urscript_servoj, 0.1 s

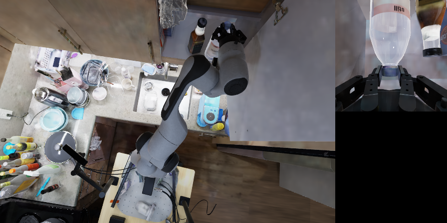R joints -16 5 -11 -64 39 127 98, 665 -224 906, 92 9 -39, -9 100 2, 29. Camera 162 -82 1532, 17 4 -99, 21 -98 0
servoj([-0.2782, 0.0955, -0.1946, -1.1203, 0.6745, 2.2125, 1.7051])
rq_move(168)

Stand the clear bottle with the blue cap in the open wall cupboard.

servoj([-0.2677, 0.1434, -0.1899, -1.0749, 0.6556, 2.2483, 1.7228])
rq_move(255)
